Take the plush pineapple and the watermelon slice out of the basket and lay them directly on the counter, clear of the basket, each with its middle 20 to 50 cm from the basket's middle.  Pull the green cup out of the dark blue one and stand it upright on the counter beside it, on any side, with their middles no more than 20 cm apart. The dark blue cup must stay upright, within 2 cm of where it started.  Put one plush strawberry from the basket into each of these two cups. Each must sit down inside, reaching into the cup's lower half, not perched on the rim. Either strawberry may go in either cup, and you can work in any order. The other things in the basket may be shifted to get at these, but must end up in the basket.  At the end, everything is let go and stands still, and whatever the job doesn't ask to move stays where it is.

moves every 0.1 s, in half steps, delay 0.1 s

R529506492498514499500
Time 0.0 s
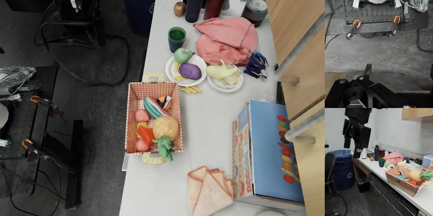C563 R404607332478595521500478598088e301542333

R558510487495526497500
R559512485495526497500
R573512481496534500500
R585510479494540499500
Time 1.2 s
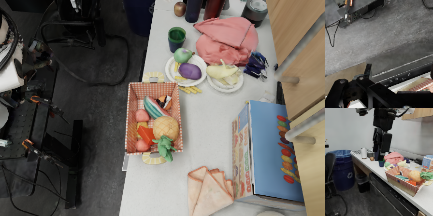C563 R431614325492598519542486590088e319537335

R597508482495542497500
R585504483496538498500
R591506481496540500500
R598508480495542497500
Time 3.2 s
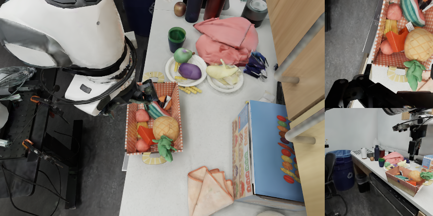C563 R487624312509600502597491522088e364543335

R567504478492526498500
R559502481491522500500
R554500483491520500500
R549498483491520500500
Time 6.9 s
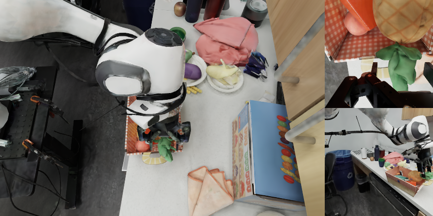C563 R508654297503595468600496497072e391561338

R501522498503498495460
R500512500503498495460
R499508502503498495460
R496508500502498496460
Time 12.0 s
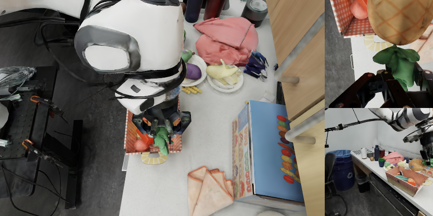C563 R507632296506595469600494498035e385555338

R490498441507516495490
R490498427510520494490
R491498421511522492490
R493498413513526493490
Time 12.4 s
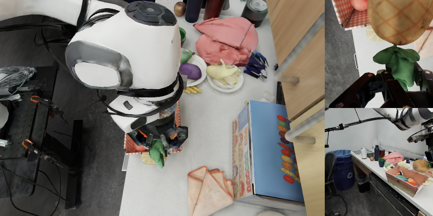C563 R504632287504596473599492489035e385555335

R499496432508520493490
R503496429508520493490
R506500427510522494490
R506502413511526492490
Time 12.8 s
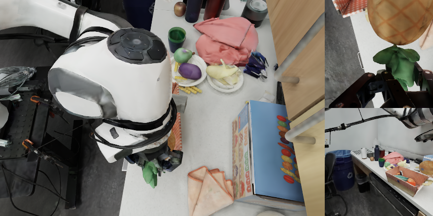C563 R500632276505597478597490478035e384555331

R509504426507522495490
R507506420508522497490
R507506420508524497490
R506506409511528497490
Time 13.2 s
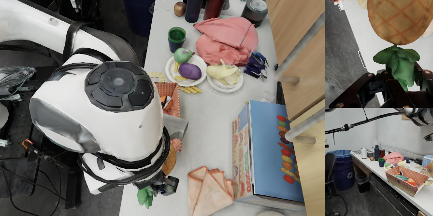C563 R499631266506598482594488468035e385556327

R509506426508522497490
R507508420508524497490
R506510418511526497490
R505510408513530497490
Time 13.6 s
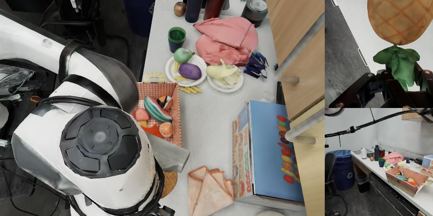C563 R497631254507599487589488457035e387560321

R506510422510526498490
R507524420508528497490
R509536421508530497490
R507546416511532497490
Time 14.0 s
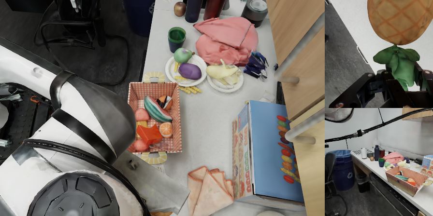C563 R495632244508599491585488448035e389564316

R504562417511530497490
R505576420511528497490
R505584428510526498490
R511566447507520499490
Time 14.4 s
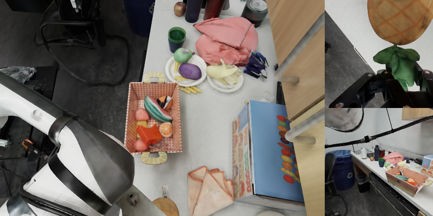C563 R493640232510599496577490436035e391571308

R513568453505520498490
R515574454506522496490
R512584450507524495490
R514568455505520496490
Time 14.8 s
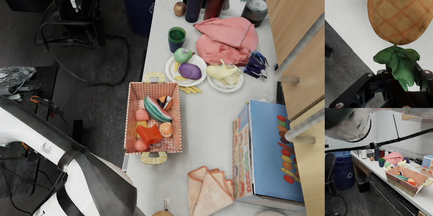C563 R492650227509600500572493431035e393577304

R514576455503518495490
R517574462503516495490
R520576465504516493490
R519558472503514495490
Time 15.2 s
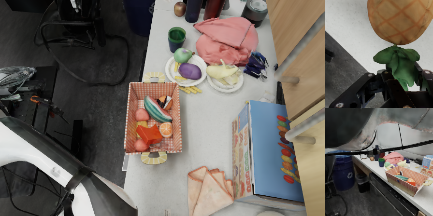C563 R491659223510600501568494427035e394582301

R519552476501512494490
R519546481500510496490
R519544485500508496490
R516542486500508496490
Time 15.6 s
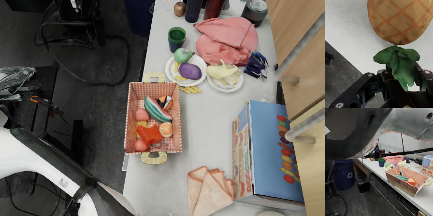C563 R491667221511599502566494425035e395586299

R516538486500508496490
R514536487500508496490
R513534489502508496490
R513534489502508496490
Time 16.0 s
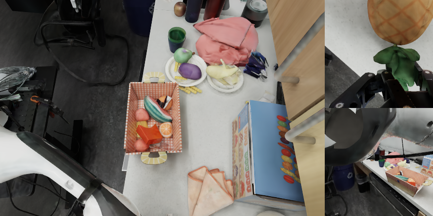C563 R492671220511599501566494425035e396587299

R513534489502508496490
R514528487500508496490
R514522487501506494529
R513518489501506494529
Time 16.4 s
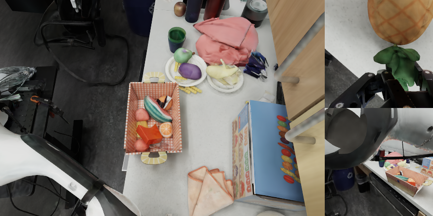C563 R492673220510599501566494425035e396589299

R510514489502506496529
R510514489502506496522
R509514491502506496514
R508514488502506496505
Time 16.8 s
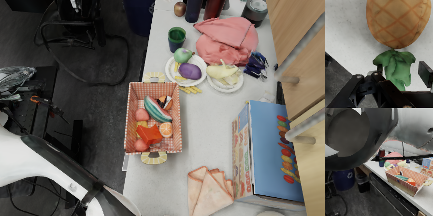C563 R492674220511599502565494424061e396589298

R507510490
R506506492
R506502496
R504498500
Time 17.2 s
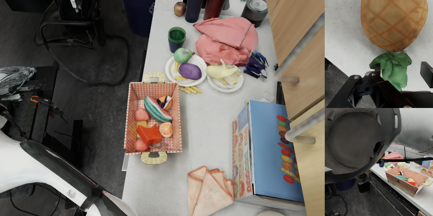C563 R493675219513599502563494423064e396591297

hold
hold
R496498503
R495500502
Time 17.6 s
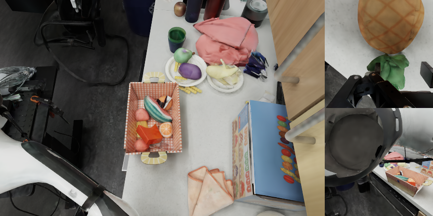C563 R494675218513599502563493423064e396592297

R495500502
R495500502
R495500502
R495500502
R495500502
R495500502
R495500502
R495500502
R495500502
R495500502
R495500502
R496500500
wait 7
R499464502498494499500
R499430502498488499500
R499390515498478499500
R501360525498468499500
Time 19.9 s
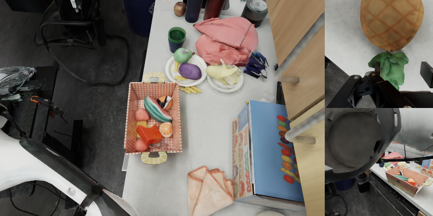C563 R493671219512599501565493424064e396589297

R504380549498460499500
R506412571497452496500
R506454566499460497500
R505484579500460500500
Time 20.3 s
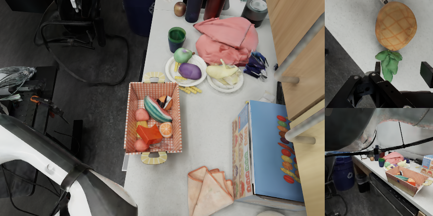C563 R494653225512599502577491437064e394581301

R504496585498460499500
R504498585499462497500
R507494591498460495500
R507488596496458494500
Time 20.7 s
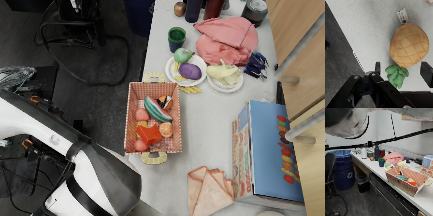C563 R495652237510599504588493452064e393574307

R506486589497460492500
R507486591497458492500
R508486594497458492500
R507488587496460494500
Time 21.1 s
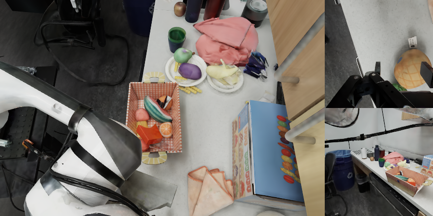C563 R495651249509599505594493468064e391568312

R509488588496458494500
R510488590496458491500
R512488582496460491500
R510490586496460491500
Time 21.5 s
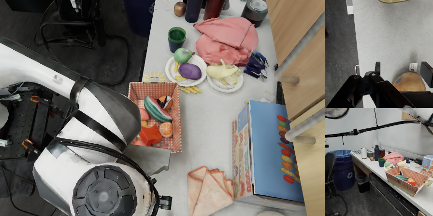C563 R496650264508599507599492489064e388562318

R511490589496458491500
R512492582496460491500
R513492585496460491500
R514494586496462491500
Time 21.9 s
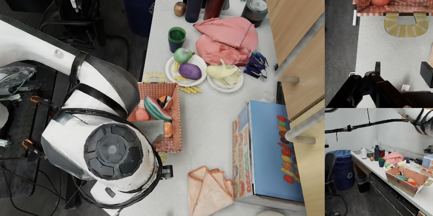C563 R497649276508599507599492506064e385558322

R514496590495462493500
R514496568496470494500
R516496569497470492500
R517498572497468492500
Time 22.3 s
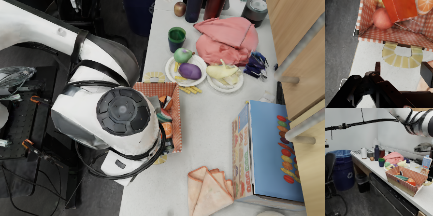C563 R497649291506599508597492524064e383555326

R517500581496466491500
R517498567496472491500
R517500572496470491500
R517500576497468492500
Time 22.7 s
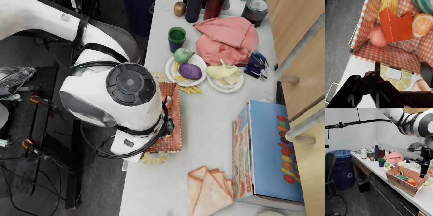C563 R498650303506600508592492538064e382554329

R520500584497464492500
R519500568498472490500
R520500571497470489500
R521500574497468489500
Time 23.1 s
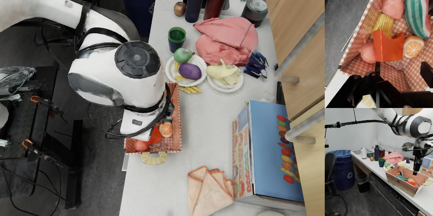C563 R499651314505600508587492549064e382554332

R519500582497466492500
R520498571497472492500
R520498562497474492500
R521498551498476490500
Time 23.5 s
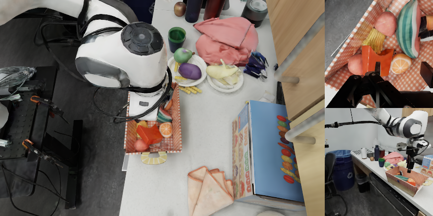C563 R500652327504600508578492562064e382553335

R520498544498478490500
R520498540500482491500
R519496532500484491500
R520496526500486491500
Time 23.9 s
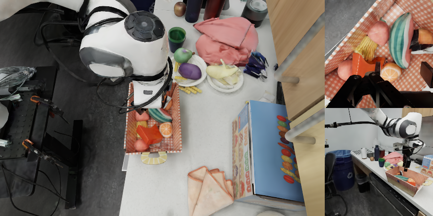C563 R500653334503600508572492569064e382553337

R520496522500488491500
R521496520499488493500
R521498520499488493500
R522498523499490493500
